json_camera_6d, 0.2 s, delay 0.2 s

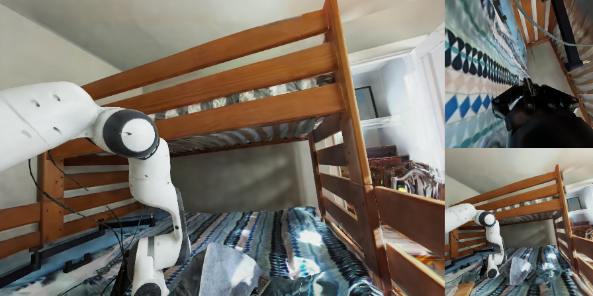R -314 494 746, -35 32 88, 17 -90 40, 8. Camera 513, -10 -99 11
{"arm": {"position": [-0.314, 0.494, 0.746], "rotation": [-0.920, -0.288, -0.265, 0.166, -0.901, 0.401], "gripper": 0.008}}

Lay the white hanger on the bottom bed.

{"arm": {"position": [-0.322, 0.517, 0.749], "rotation": [-0.928, -0.251, -0.274, 0.133, -0.913, 0.386], "gripper": 0.000}}
